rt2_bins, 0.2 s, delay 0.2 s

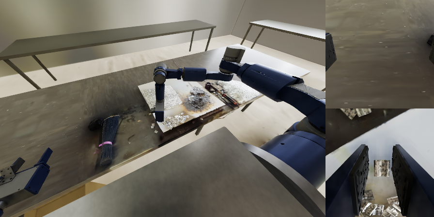R 463 -176 40, 1 1 -100, 90 -45 0, 21. L 450 398 135, 93 0 -36, -1 -100 -1, 86. Base. Head -25 50. Camera 114 -28 594, 58 -28 -76, -42 -91 0

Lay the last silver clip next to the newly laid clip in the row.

0 128 128 128 128 128 128 243 128 128 128 128 128 128 0 128 128 128 128 128
